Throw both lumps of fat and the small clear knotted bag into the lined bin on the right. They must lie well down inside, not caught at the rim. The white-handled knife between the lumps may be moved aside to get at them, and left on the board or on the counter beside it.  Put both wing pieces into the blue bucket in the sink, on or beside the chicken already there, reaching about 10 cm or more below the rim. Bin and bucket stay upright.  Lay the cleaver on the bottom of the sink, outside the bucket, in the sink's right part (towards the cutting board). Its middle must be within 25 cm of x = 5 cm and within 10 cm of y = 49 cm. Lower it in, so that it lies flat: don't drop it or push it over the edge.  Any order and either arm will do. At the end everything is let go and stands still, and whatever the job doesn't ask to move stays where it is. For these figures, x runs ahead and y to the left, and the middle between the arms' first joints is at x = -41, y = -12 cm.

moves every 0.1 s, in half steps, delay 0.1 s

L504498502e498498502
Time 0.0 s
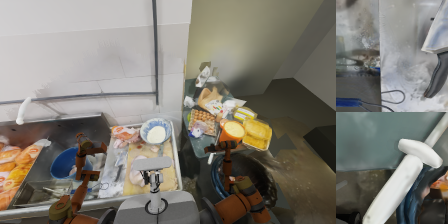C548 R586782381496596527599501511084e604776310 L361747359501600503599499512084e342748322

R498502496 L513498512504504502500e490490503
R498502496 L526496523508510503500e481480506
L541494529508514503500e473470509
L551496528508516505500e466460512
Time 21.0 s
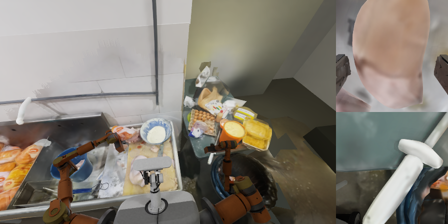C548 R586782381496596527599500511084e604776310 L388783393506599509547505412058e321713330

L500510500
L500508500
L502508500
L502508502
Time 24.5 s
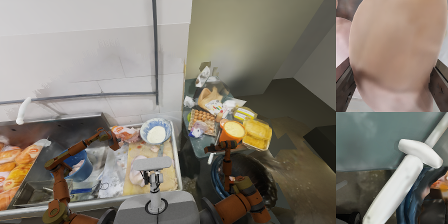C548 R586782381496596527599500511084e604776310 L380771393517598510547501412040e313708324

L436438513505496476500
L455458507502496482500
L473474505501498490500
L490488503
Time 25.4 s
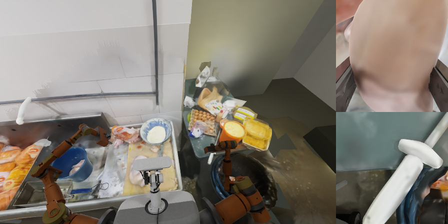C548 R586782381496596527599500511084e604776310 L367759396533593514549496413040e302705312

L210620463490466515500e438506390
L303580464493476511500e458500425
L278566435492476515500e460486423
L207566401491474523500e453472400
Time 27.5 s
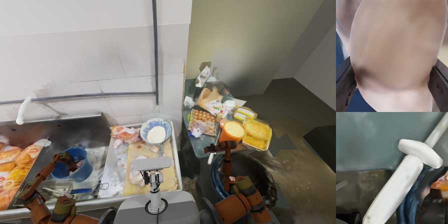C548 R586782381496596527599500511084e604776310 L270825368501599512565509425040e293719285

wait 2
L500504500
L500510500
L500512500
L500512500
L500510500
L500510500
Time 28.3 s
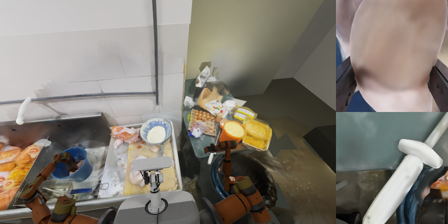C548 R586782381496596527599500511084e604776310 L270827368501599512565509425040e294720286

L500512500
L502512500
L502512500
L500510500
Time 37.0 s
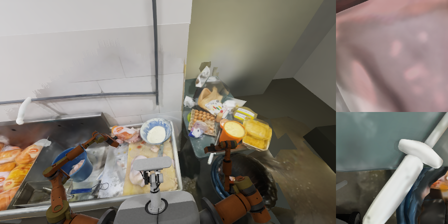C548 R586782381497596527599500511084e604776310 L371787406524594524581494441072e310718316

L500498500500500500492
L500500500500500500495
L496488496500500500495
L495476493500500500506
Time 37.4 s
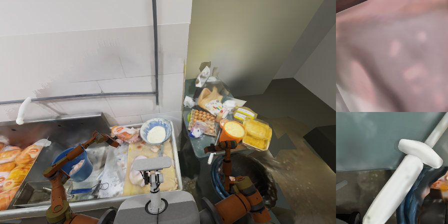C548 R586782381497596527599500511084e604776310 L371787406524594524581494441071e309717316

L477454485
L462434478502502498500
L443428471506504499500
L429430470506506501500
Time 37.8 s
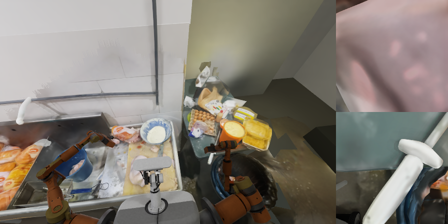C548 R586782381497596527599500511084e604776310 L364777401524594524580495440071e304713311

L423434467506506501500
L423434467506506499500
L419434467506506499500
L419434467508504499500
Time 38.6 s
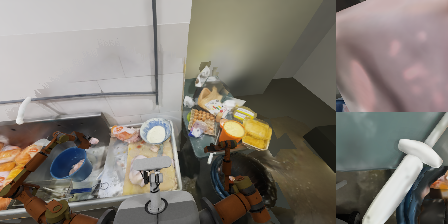C548 R586782381497596527599500511084e604776310 L332749387528591530573500432071e287698286

L423434467506506499500
L423434467506506499500
L423434465508506499500
L423434465508506499500
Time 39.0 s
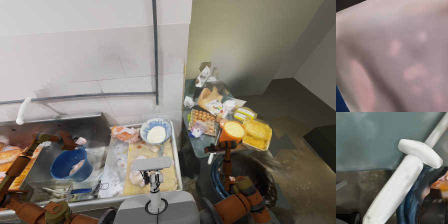C548 R586782381497596527599500511084e604776310 L316735380531589533569503428071e283692276

L429438468506504501500
L437444473506504499500
L456462481
L473476489
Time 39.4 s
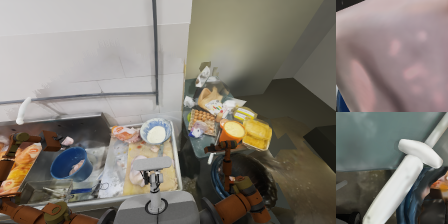C548 R586782381497596527599500511084e604776310 L301722373532588536566506426071e282689269

L488488497
L498496500
hold
hold
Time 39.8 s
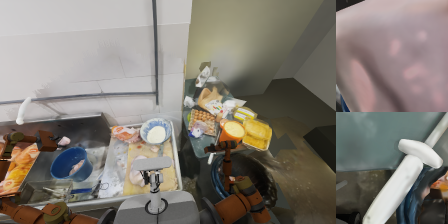C548 R586782381497596527599500511084e604776310 L299720372532587536567506426071e282689270

hold
L495516509500502500500e501502506
L482562534498504504500e505512527
L465626556495506509500e511528548
L453692557490510513500e517548560
L442750534484510516500e525568561
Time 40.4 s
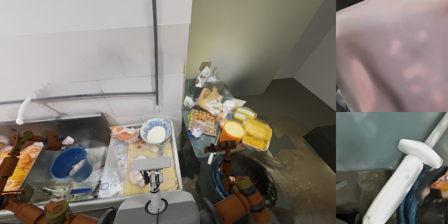C548 R586782381497596527599500511084e604776310 L293738382530589534563508423071e284694276

L434784495480512520500e530584552
L434790446477514522500e533592532
L438768408475512521500e533592514
L453710400478512516500e528576503
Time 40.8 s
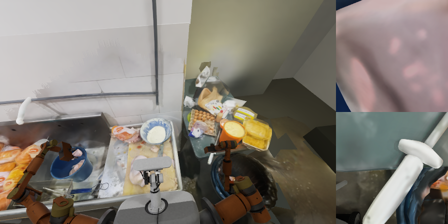C548 R586782381497596527599500511084e604776310 L279796378518597519554506416071e290710285

L470628426485508510500e518546498
L489548469494502503500e506518499
L499508494
hold
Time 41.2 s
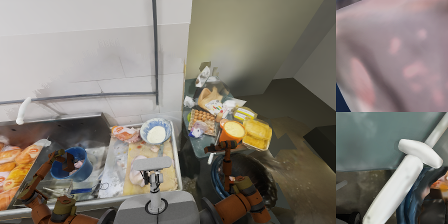C548 R586782381497596527599500511084e604776310 L273820366513599509550502413071e293719285

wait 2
L500506500
L500510500
L500510500
L500512500
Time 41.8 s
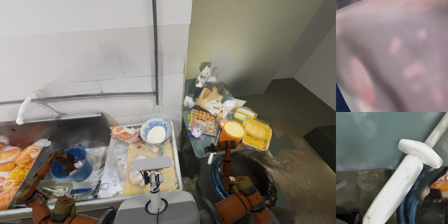C548 R586782381497596527599500511084e604776310 L273821366513599509550502413070e293720285

L500512500
L502512500
L500512500
L500512500
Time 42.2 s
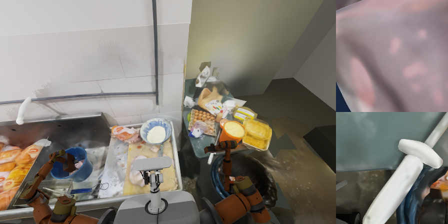C548 R586782381497596527599500511084e604776310 L273823366513599510550502414070e294721286

L502510500
L500510500
L500512500
L500500500
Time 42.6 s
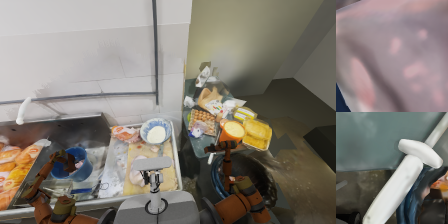C548 R586782381497596527599500511084e604776310 L273824366513599510550502414070e295722287

L500500500
L500502500
L500498500
L502498498
L500496498
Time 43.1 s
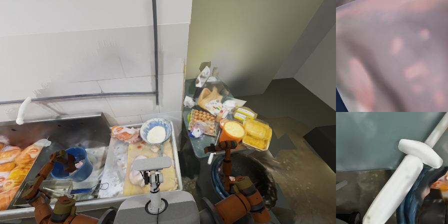C548 R586782381497596527599500511084e604776310 L273824366513599510550502414070e295722287

hold
hold
L500498500
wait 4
L500498500500500500514
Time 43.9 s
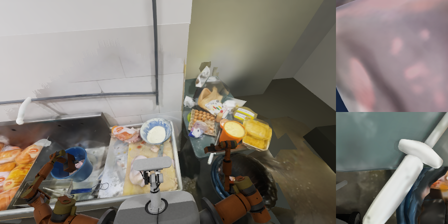C548 R586782381497596527599500511084e604776310 L273824366513599510550502414070e295722286

L500500500500500500514
hold
hold
hold
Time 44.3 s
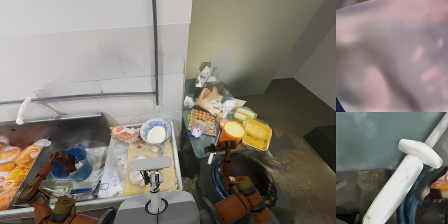C548 R586782381497596527599500511084e604776310 L273824366513599510550502414084e294722286

hold
L500486500
L500474500
L498446500
L498420500
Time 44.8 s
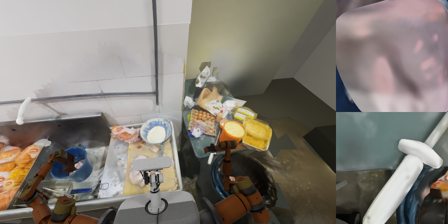C548 R586782381497596527599500511084e604776310 L273820366513599510550502413084e293719285

L502404498
L506396499
L514396498
L521396494
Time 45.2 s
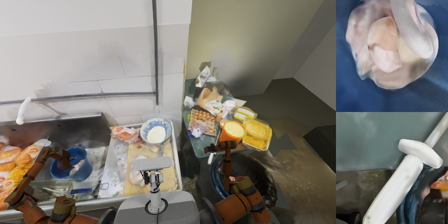C548 R586782381497596527599500511084e604776310 L275800365513599509550502413084e287708279

L533400494
L539402492
L539410492
L535418494
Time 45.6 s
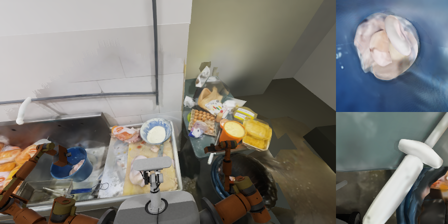C548 R586782381497596527599500511084e604776310 L282779363513599509550502413084e284698274

L525444495
L516466498
L508484501
L502498500
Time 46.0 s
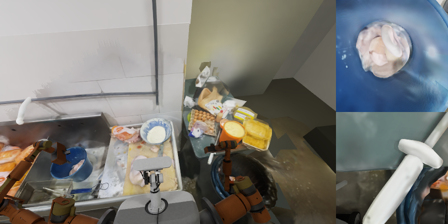C548 R586782381497596527599500511084e604776310 L287768363513599509550502413084e283694272

hold
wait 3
R508500501e508500497
R526504501502500498500e531498491
R548506503505502494500e561494479
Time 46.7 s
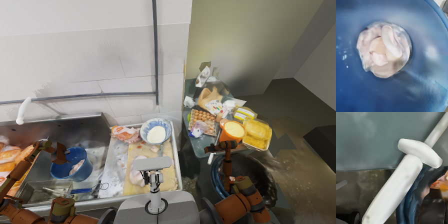C548 R587782381497596527599500512084e607776309 L287767363513599510550502413084e283694272

R572506504507502493500e590486472
R590504502509502491500e615474461
R601498499509500491500e636458455
R603488499509498491500e650438453
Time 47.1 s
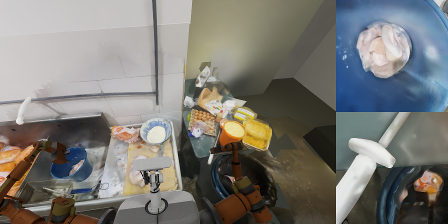C548 R603783382502594533599495510084e627771302 L287767363513599510550502413084e283694272

R601476497507496491500e656414455
R591464494507492493500e660388458
R575456492505488494500e655364463
R549448491502486496500e639344479
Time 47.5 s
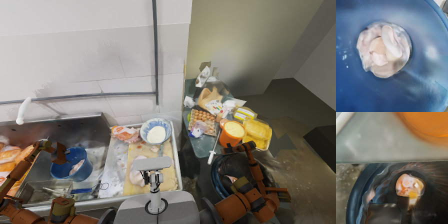C548 R622777382504592539598490514084e659751294 L287767363513599510550502413084e283694272

R523442493498484500500e621324498
R497444488494482503500e599312517
R468450480487484507500e571310534
R444456478483484510500e544312557
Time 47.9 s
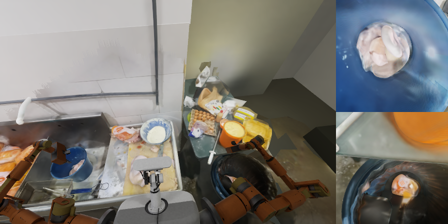C548 R624765380497593537597493525084e683715294 L287767363513599510550502413084e283694272

R427464472481484512500e518322570
R413478464477488511500e495342584
R406488459473492511500e475364594
R407496453473494511500e461386594
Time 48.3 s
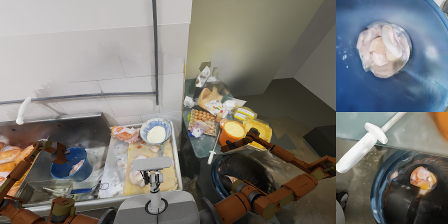C548 R607758374485596522594507534084e686680309 L287767363513599510550502413084e283694272

R410496456475494509500e454406587
R420500457477496507500e451428579
R434504462479498506500e456448566
R453504471483500504500e464468548
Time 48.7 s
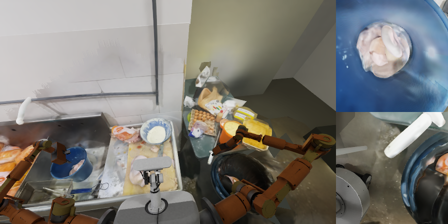C548 R589757364477597503592520534084e678661326 L287767363513599510550502413084e283694272

R474502481492500501500e479482528
R491502493e493494509
hold
hold
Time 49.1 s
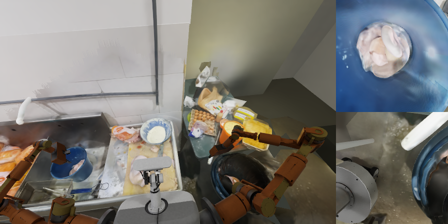C548 R584758361476597498592523533084e673657332 L287767363513599510550502413084e283694272

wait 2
R499498508500498498500e493496507
R497494528503494490500e477486530
R490490553508490481500e449474561
R474486574511484475500e420470586
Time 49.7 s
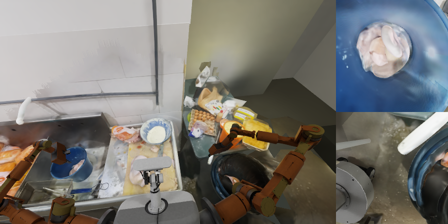C548 R583757365481598499592518536084e668655337 L287767363513599510550502413084e283694272

R444486586513478473500e389476608
R408490584513476473500e362492619
R369496572513474475500e335516624
R332508547510472481500e316544616
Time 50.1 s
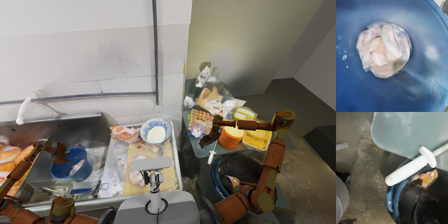C548 R568754383500600508586496550084e644653359 L287767363513599510550502413084e283694272

R303520514506474487500e303570601
R287530480501478494500e298592576
R289536444494480499500e307608549
R308534418490484501500e324612522
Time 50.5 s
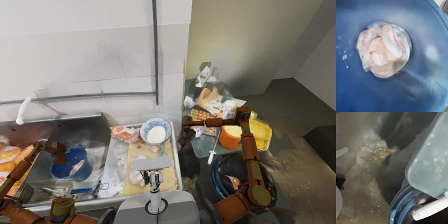C548 R526757385506599512576487564084e604667378 L287767363513599510550502413084e283694272

R330530404488490503500e343608502
R363524408485494504500e373592488
R404516425488496503500e409568484
R447510454494498501500e447540488
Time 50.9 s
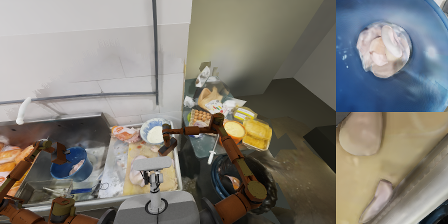C548 R493763367504600503571495570084e574687379 L287767363513599510550502413084e283694272

R480504480e481516494
R496500496
hold
hold
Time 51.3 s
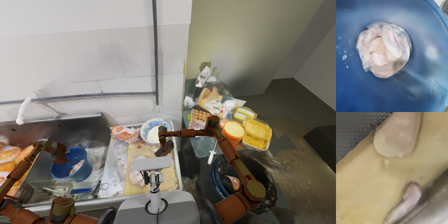C548 R488764362503600502571497571084e568692378 L287767363513599510550502413084e283694272

hold
R502508502500500500495
R502516502500500500495
R502518500500500500492
R502520502500500500492
R502520502500498500492
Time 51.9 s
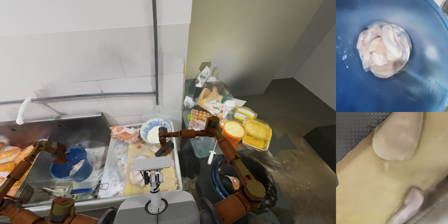C548 R488766363503600502571497570075e568693378 L287767363513599510550502413084e283694272

R502518500500498500492
R502518502498500500492
R504518502498500500492
R504518502500500500492
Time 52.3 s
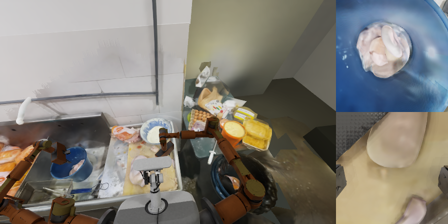C548 R489770363503600501571497571063e569695378 L287767363513599510550502413084e283694272

R502510500500500500494
R500510500
R500516500
R500520500
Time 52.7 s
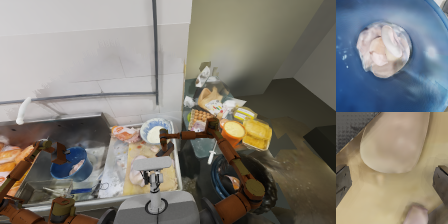C548 R489773363503600501571497571056e569697377 L287767363513599510550502413084e283694272

R500518500
R502516500
R502514500
R500500500
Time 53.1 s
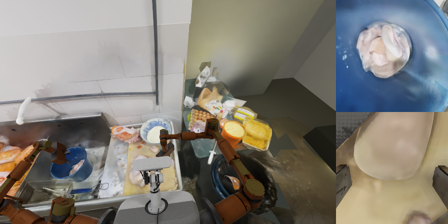C548 R489775364503600501571497570056e570698377 L287767363513599510550502413084e283694272

R500500500
R502504500
R500500500
R500498498
hold
R500498500
R502496500
R502498500
hold
R496500504
R493500505
